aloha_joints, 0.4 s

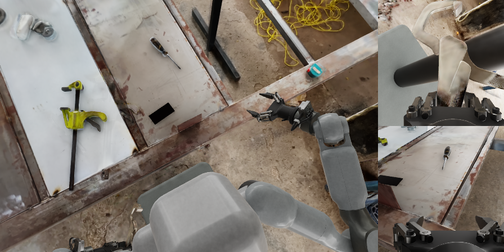R joints 41 -54 -66 124 55 -32 -51, 300 -448 139, 75 32 -58, 39 -92 1, 89. L joints 65 13 34 -114 -65 7 47, 49 264 -99, -23 -74 -63, -51 -46 73, 46. Camera 87 -35 1103, 25 -14 -96, -48 -88 0
[1.128, 0.228, 0.592, -1.984, -1.135, 0.129, 0.816, 0.51, 0.722, -0.938, -1.148, 2.158, 0.963, -0.554, -0.888, 1.00]

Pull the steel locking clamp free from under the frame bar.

[1.151, 0.357, 0.595, -2.069, -1.147, 0.174, 0.819, 0.03, 0.722, -0.938, -1.148, 2.158, 0.963, -0.554, -0.888, 1.00]
